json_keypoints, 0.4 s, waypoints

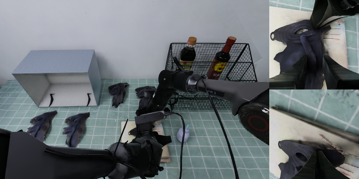R 327 -23 45, -18 29 -94, 32 -89 -33, 0. L 254 -18 63, 54 -11 -84, 9 -98 19, 21. Camera 26 38 561, 69 -2 -72, -2 -100 1
{"right": {"points": [349.2, -57.0, 158.1, 324.0, -13.6, 48.6, 330.4, -31.4, 42.0]}, "left": {"points": [189.5, -5.0, 162.9, 256.0, -38.3, 66.5, 252.3, 1.6, 58.9]}}

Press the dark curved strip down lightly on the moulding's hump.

{"right": {"points": [349.0, -56.1, 156.2, 323.1, -13.5, 46.6, 329.4, -31.3, 40.0]}, "left": {"points": [185.3, -3.3, 181.9, 251.9, -36.4, 85.4, 247.8, 4.5, 77.6]}}
